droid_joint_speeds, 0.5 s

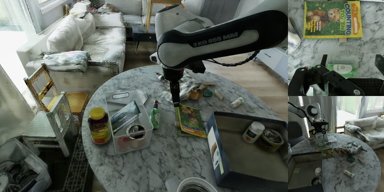R joints 11 37 -7 -79 -6 107 -41, 676 29 166, -17 -19 -97, -75 67 0, 88. Camera 369 461 587, 60 -50 -63, -60 -80 6

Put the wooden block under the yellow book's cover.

done
